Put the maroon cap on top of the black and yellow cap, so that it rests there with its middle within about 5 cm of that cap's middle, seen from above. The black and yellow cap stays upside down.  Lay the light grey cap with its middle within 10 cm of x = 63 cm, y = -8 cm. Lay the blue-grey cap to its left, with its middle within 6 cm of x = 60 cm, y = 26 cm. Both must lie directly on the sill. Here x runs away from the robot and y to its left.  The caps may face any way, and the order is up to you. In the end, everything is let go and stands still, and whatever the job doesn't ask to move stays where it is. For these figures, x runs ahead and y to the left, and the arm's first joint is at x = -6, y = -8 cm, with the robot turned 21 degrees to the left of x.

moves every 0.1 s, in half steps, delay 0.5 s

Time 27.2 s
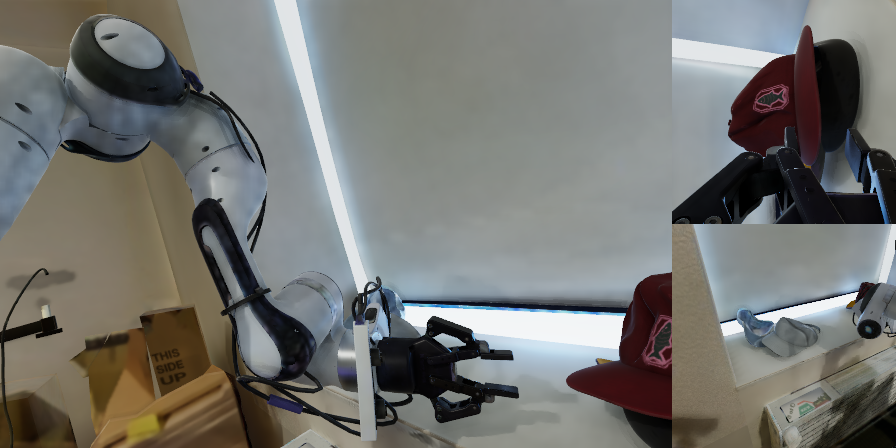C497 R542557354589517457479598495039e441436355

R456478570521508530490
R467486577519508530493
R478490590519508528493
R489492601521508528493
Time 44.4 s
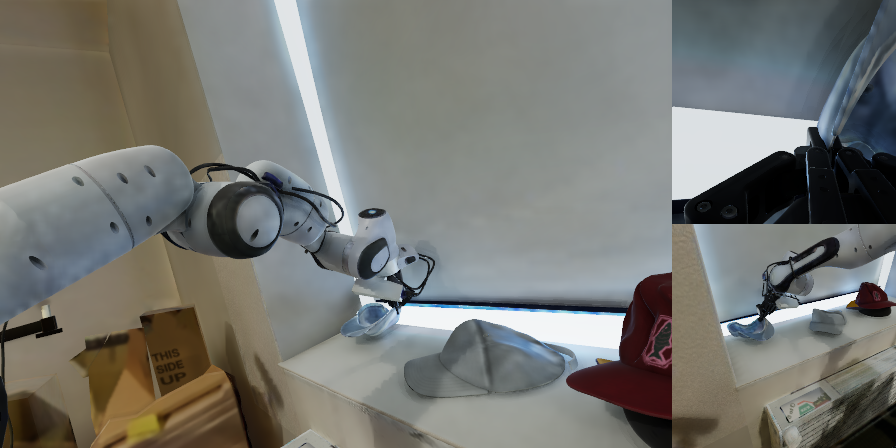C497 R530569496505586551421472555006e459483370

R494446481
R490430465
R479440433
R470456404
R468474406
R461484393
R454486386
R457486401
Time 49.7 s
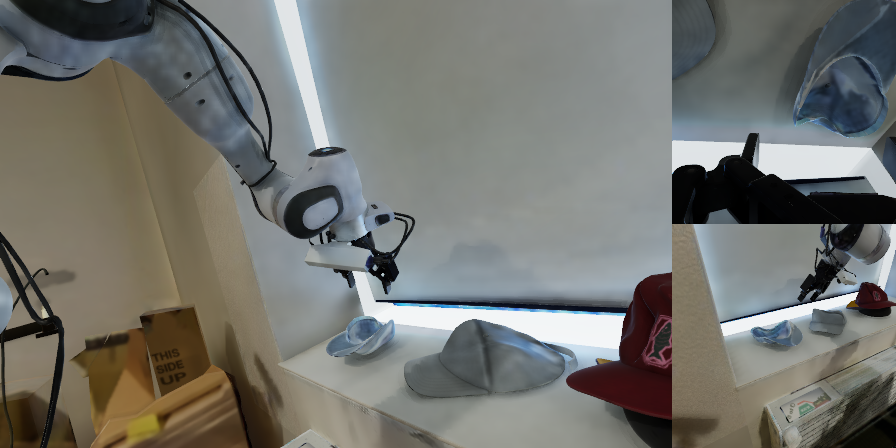C497 R512538441505586550421472555087e446426331

hold
hold
hold
hold
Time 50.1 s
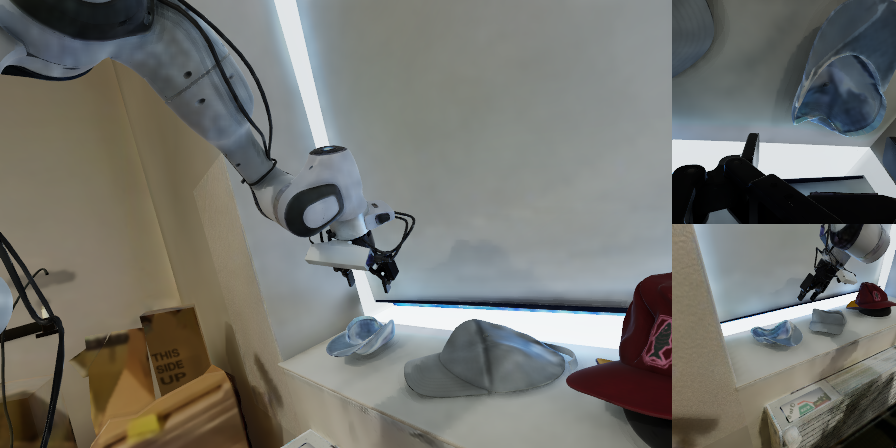C497 R512538442505586551421472555087e446426331

hold
hold
hold
hold
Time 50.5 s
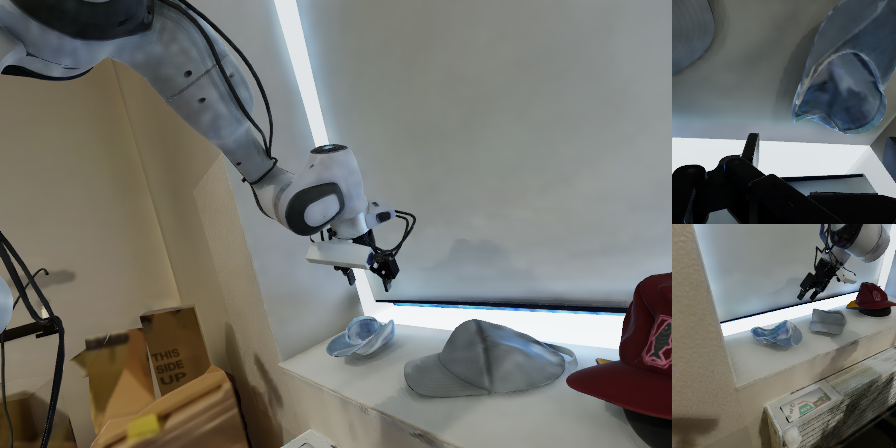C497 R513537442505586551421472555087e446426331

hold
hold
hold
hold
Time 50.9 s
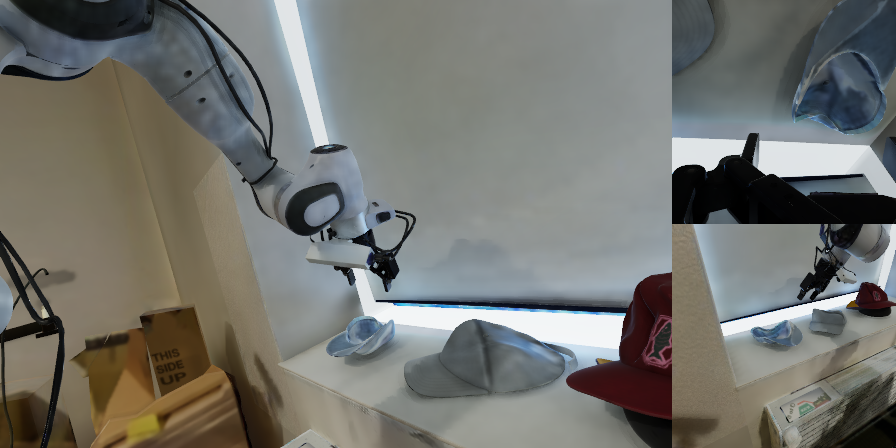C497 R513537442505586551421472555087e446426331

hold
hold
hold
hold
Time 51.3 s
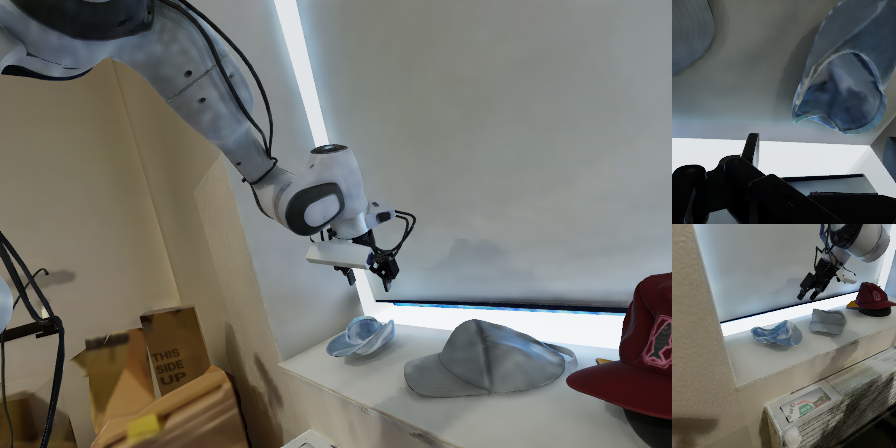C497 R513537442505586551422472555087e446426331

done
